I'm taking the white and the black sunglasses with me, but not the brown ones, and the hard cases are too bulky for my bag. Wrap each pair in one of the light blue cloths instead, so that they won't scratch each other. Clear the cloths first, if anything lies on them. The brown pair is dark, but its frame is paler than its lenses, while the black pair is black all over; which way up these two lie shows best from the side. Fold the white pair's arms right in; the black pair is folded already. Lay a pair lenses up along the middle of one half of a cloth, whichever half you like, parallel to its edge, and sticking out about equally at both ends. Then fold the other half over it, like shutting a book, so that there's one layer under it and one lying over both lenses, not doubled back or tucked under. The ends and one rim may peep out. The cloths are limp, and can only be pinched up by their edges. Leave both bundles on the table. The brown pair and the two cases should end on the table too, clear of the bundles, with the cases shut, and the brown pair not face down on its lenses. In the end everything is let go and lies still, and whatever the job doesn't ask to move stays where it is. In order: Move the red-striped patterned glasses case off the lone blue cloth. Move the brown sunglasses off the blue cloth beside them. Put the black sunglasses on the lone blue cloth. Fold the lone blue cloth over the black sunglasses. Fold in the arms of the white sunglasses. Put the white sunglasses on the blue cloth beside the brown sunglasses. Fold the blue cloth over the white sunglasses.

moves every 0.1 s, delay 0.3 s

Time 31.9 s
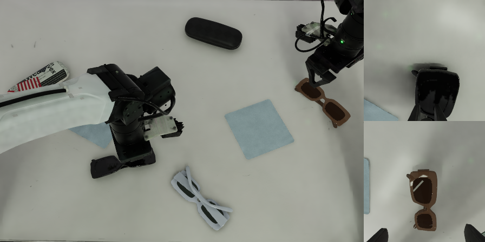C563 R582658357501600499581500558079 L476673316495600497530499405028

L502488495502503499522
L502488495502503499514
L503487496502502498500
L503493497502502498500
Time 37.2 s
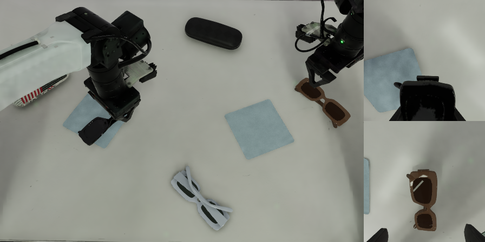C563 R582658357501600499581500558079 L467662339497600498572501431045

L491499512499488500500
L490500513499489500500
L491500512499490500500
L492500511499490501500
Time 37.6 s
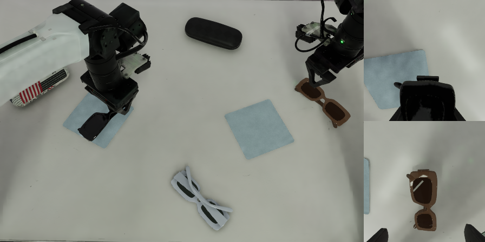C563 R582658357501600499581500558079 L466661341497600497578501437045

L493500511499490501500
L493500509499492501500
L493501506499494500500
L493501503499495500500
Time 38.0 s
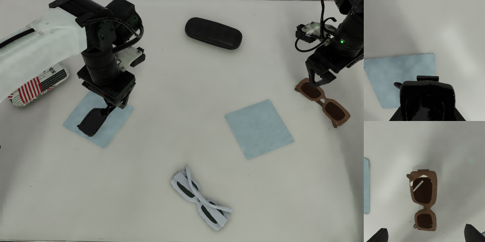C563 R582658357501600499581500558079 L465661344497600497582501443045

L495500502500496500500
L495500502500496500500
L496500502500497500500
L496500502
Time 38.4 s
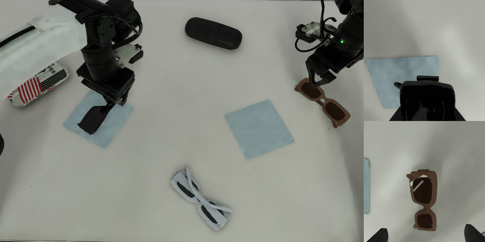C563 R582658357501600499581500558079 L464661345497600496584501445045

L497500501
hold
hold
hold
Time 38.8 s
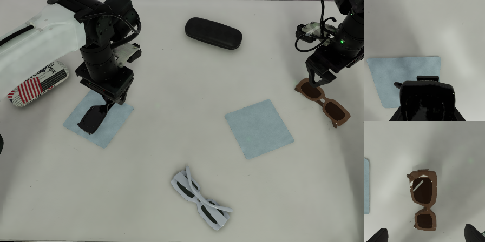C563 R582658357501600499581500558079 L463661346497600496585501447045

hold
L498513499499499500500
L497523499
L497529499499498500500
L499526503
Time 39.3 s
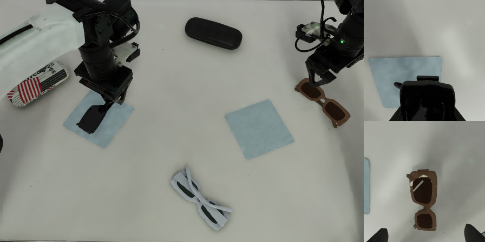C563 R582658357501600499581500558079 L463662346497600496585501448045

L501516507503498498500
L502515507503499498500
L502514506503499499500
L502514505
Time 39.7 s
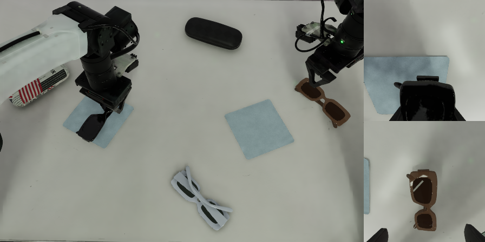C563 R582658357501600499581500558079 L461669344495600493586501449045

L502513504
L502513504
L501515502
L501516502
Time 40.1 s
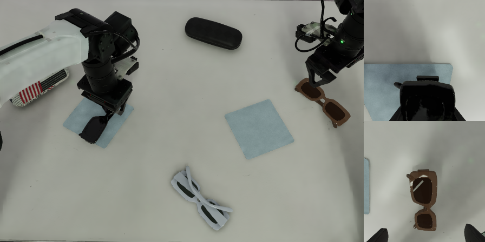C563 R582658357501600499581500558079 L461672345496600495586501450045

L501515501
L501513502
L501511501
L500511500
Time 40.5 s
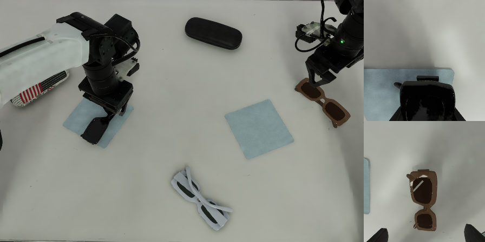C563 R582658357501600499581500558079 L462674345497600496586501450045

L500510500
L500510500
L500508500
L500505500
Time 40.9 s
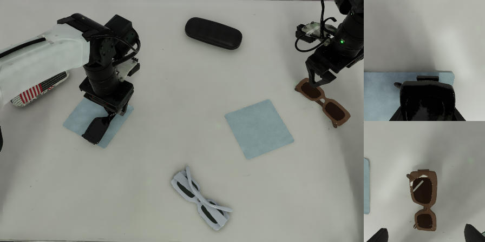C563 R582658357501600499581500558079 L462675346497600496586501450045

hold
hold
hold
hold
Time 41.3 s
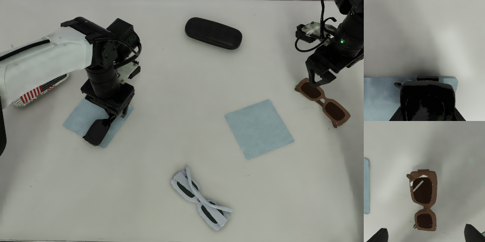C563 R582658357501600499581500558079 L462677346496600495586501450045

hold
L500499499500500500516
L500499499500500500516
L500499500500500500512
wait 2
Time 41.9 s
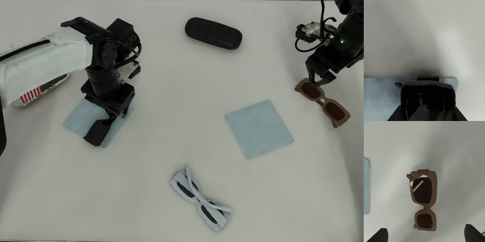C563 R582658357501600499581500558079 L462677346496600495586501450059

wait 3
L500491500
L500482500
L500474500
L501466502
L503461504
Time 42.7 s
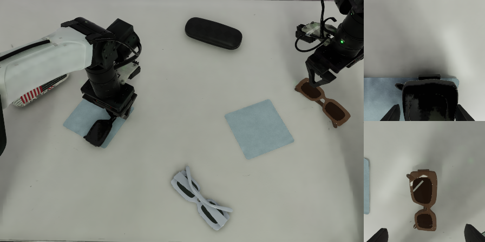C563 R582658357501600499581500558079 L462677345496600495586501450060

L502458503
L487467505502500498495
L471475506502500498495
L465480508502500498492
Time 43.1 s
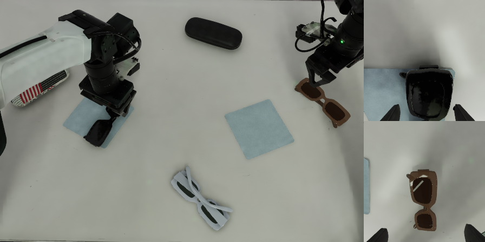C563 R582658357501600499581500558079 L462672346496600494586501450060

L458484509503501498492
L460487511504503498492
L466490509504504498492
L470495511505505497492
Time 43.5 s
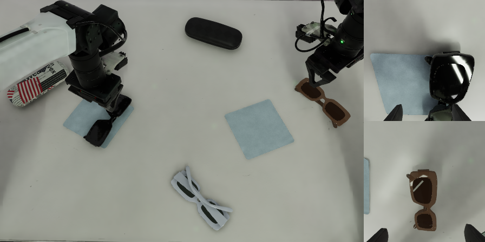C563 R582658357501600499581500558079 L452669347495600492588501453050

L475498512505505497492
L480500510505505497492
L489501509505504497492
L497502508506504497494
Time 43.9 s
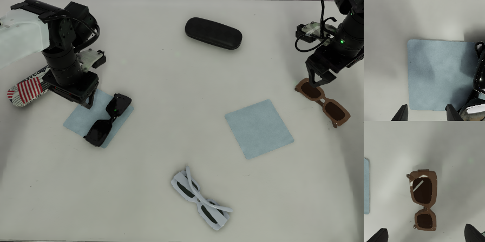C563 R582658357501600499581500558079 L440671348495599491588500453039

L501501507506504498500
L503500507505504498500
L503499507505503498500
L502500505504503498500
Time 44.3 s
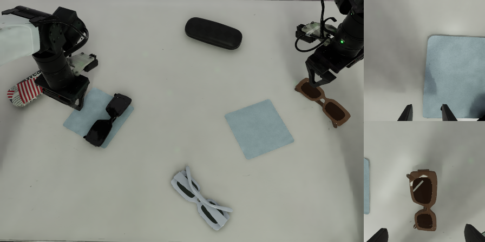C563 R582658357501600499581500558079 L437676348496600492588500453031

L502502503503503498500
L501503503503503499500
L501501504503502499500
L501499504502502499500
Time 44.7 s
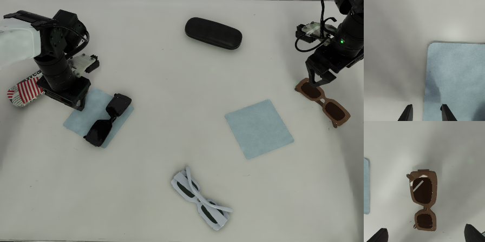C563 R582658357501600499581500558079 L437677349496600493588500452031

L501498503502502499500
L501497502
L501498502
L501498502
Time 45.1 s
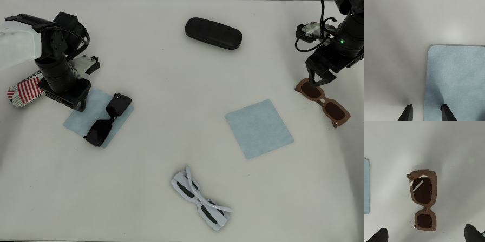C563 R582658357501600499581500558079 L437678350497600495588500452031

L501497501
L500497501
L500497500
L500497501
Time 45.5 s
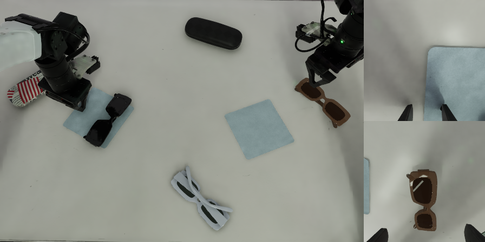C563 R582658357501600499581500558079 L437678350497600495587500451031

L500496501
L501496502
L501496501
L500496501
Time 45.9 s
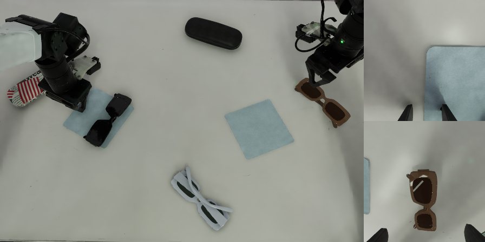C563 R582658357501600499581500558079 L437679350497600495587500450031

L500495502501500500495
L500494501501500500495
L500496501
L500497500
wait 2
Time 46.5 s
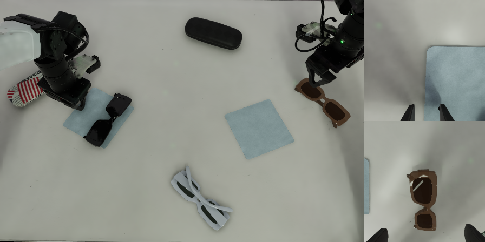C563 R582658357501600499581500558079 L437678350497600496587500450027

L500499500499500500495
L500499500499500500495
L500499500499500500490
L500499501500500500490
L500499501500500500490
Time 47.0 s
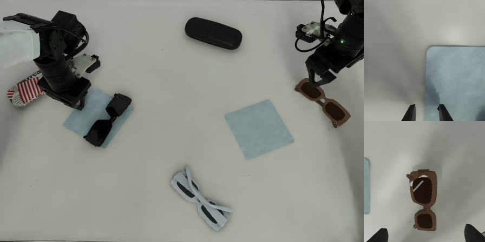C563 R582658357501600499581500558079 L437677350497600496587500450022

L500499501500500500493
L500499501500500500494
L500499502500500500495
L500499502501500500495
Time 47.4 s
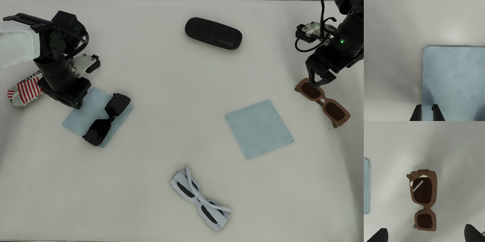C563 R582658357501600499581500558079 L437677350497600496587500450008

L500499502501500500495
L501495501500500500505
L502489500
L504483499
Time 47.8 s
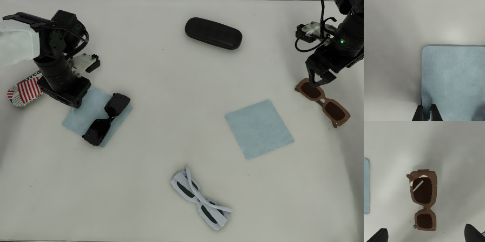C563 R582658357501600499581500558079 L437677350497600496587500450008

L506481496
L508480493
L511478493
L509483494
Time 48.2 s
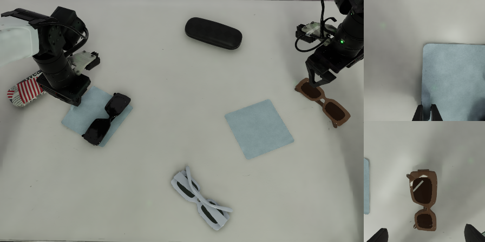C563 R582658357501600499581500558079 L437674350497600496587500450008

L508489495
L506494495
L505497496
L505497497
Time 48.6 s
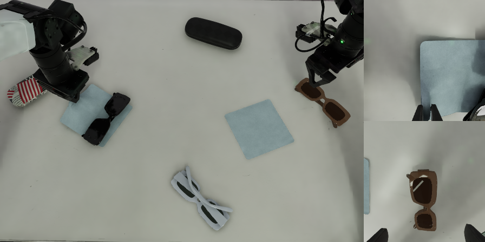C563 R582658357501600499581500558079 L438670350497600496586500449008

L505497498
L505497498
L504497499
L502498500
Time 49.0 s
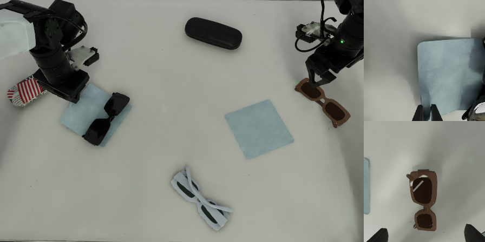C563 R582658357501600499581500558079 L439670349497600496587500450008

hold
hold
hold
hold
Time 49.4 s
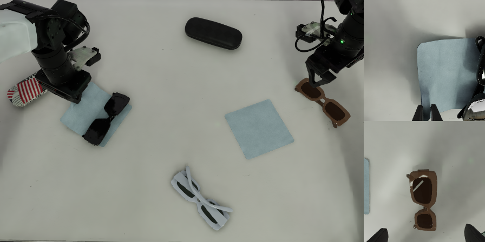C563 R582658357501600499581500558079 L440669349497600496587500450008

hold
L505496497503500504500
L510491494506500508500
L516488491508500512500
L518487489508500514500
L515492487508498516500
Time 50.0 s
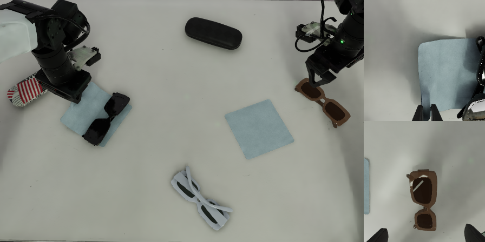C563 R582658357501600499581500558079 L441668349495600498587503450008

L511496488508497517500
L510498490509496517500
L511499490509497516500
L511503491508497515500
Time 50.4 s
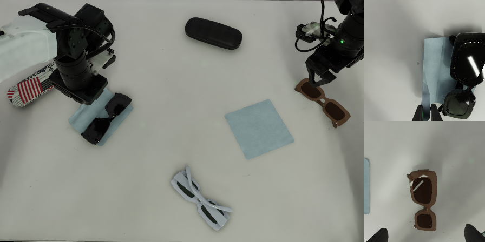C563 R582658357501600499581500558079 L449664345483598506584518449008

L511509491507497515500
L504512494504497512500
L501520495502497511500
L498525495500497511500
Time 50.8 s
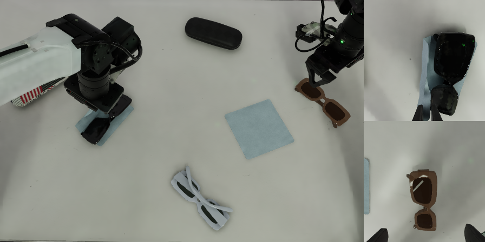C563 R582658357501600499581500558079 L456661341473595516582531451008

L500526494500497511500
L499524495499498510500
L500523495499499508500
L497522497499499507500
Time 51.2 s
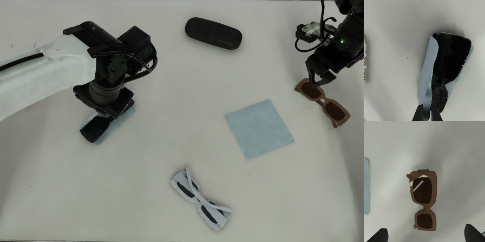C563 R582658357501600499581500558079 L458662340468593518581537455008

L496523498499499506500
L497526497498500507500
L498528496498500507500
L497528496498500507500
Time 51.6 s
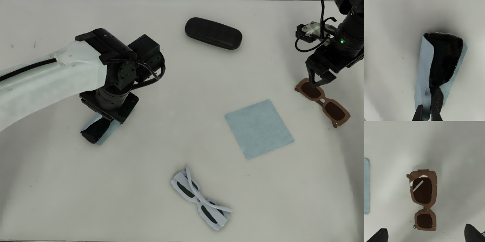C563 R582658357501600499581500558079 L459664339466592519581539456008

L496525497498500506500
L495522499498500506500
L494522499498500506500
L494522499498500506500
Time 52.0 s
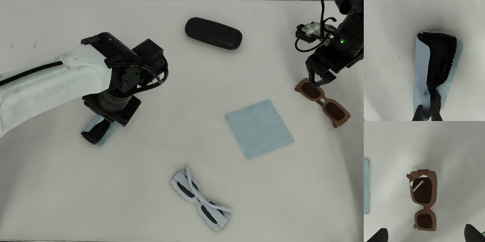C563 R582658357501600499581500558079 L460665338465592519580540455008

L494521499498500506500
L495519498498500505500
L496512498499500503500
L497505498
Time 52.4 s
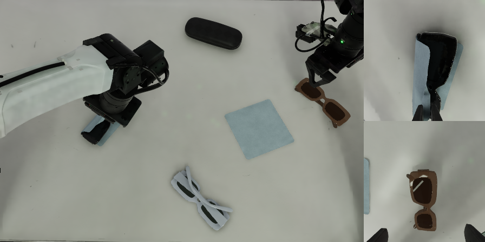C563 R582658357501600499581500558079 L460668338463591518579541455008

L497502498
L498502497
L499500498
hold
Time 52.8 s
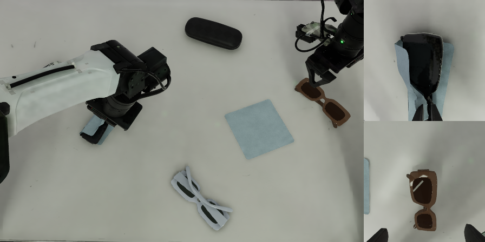C563 R582658357501600499581500558079 L459671338461590518578543455008

hold
hold
hold
hold
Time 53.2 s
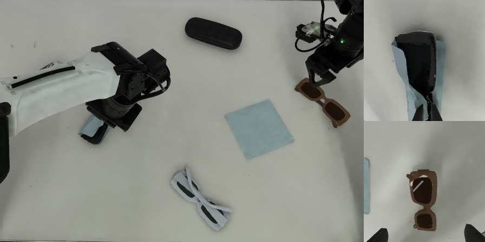C563 R582658357501600499581500558079 L459671338461590518578543455008

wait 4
L500498500500500500516
L500498500500500500516
L500498500500500500512
hold
hold
hold
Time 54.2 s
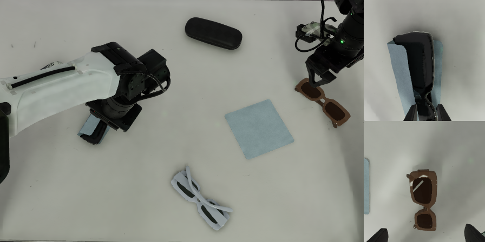C563 R582658357501600499581500558079 L459671338461590518578543455022

hold
hold
L500485499
L501471499
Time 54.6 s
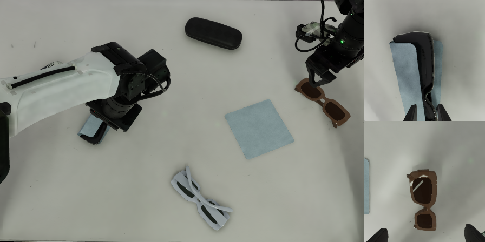C563 R582658357501600499581500558079 L459671338461590518578543455022

L507466496499505499500
L514464495499510497500
L521472488497518497500
L526482483494523497500
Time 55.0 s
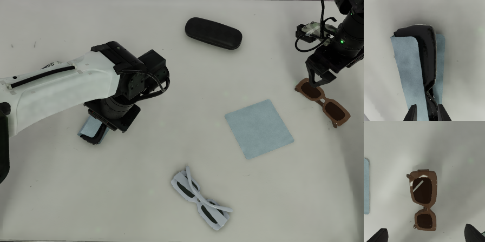C563 R582658357501600499581500558079 L458669337459590516577544454022

L529490480493527498500
L529495479492528498500
L528497479492529498495
L528498480492529497495
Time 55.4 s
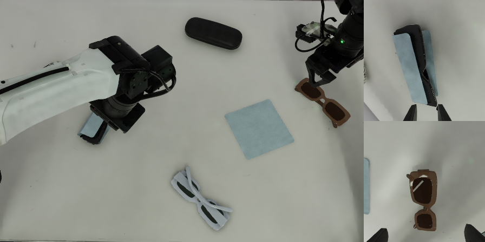C563 R582658357501600499581500558079 L464663333463591520569541440022

L528498480492529497495
L530498480492529496500
L530499480492530497500
L530500479492530497500
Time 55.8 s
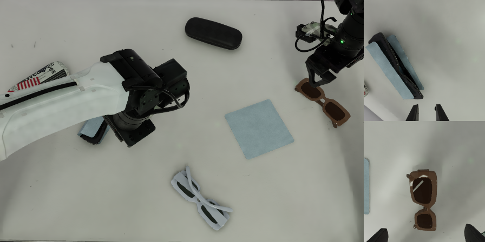C563 R582658357501600499581500558079 L471662325468593521551535421018

L530500479492530497500
L531499479492530496500
L531498479491530496495
L532498479491530495495
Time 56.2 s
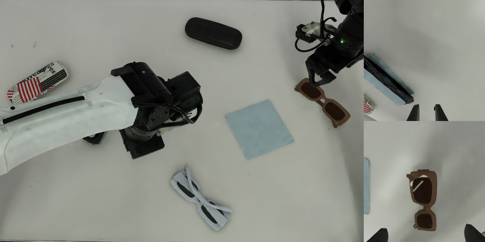C563 R582658357501600499581500558079 L479663319474594521529528408017

L534497480492530495500
L536497480492530495500
L539496481492530494500
L538499480491530495500
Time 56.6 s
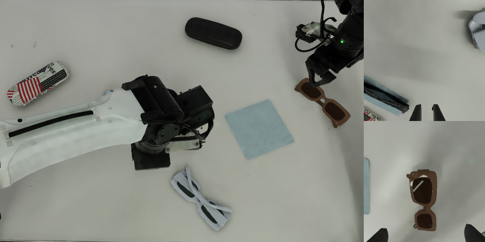C563 R582658357501600499581500558079 L484663311479596518504519402012

L535504479491530497500
L533509477490531499500
L531512475489531500500
L531511475489531500500
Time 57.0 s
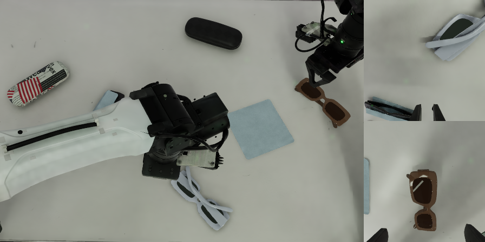C563 R582658357501600499581500558079 L494659306490598518479515403012

L522509482491523500500
L520509483492522500495
L518509484492520500495
L520508484492520500500
